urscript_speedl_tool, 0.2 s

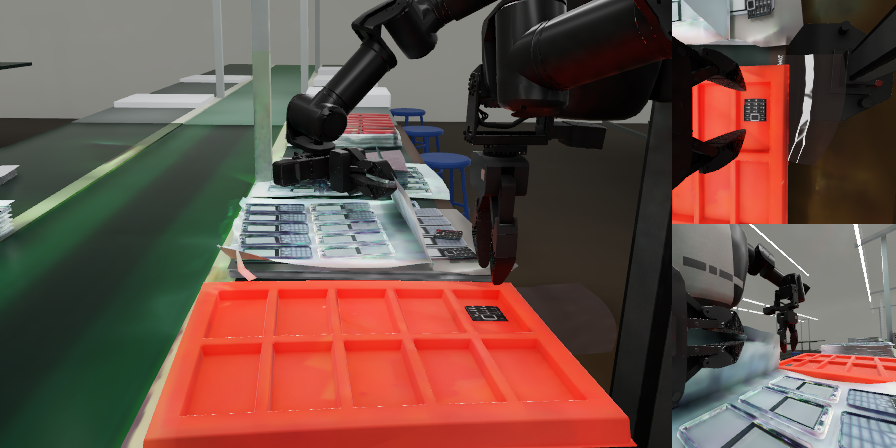R 100 270 1140, 54 -2 -84, 3 100 0, 11. L 213 324 848, 0 100 0, 5 0 -100, 61. Camera 397, 0 29 96, 100 -1 0

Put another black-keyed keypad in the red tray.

speedl(in_tool([0.000, 0.000, 0.000, 0.00, 0.00, 0.00]), a=5) # right
rq_move(255) # right
speedl(in_tool([-0.005, -0.062, 0.015, 0.12, 0.05, -0.03]), a=5) # left
rq_move(84) # left
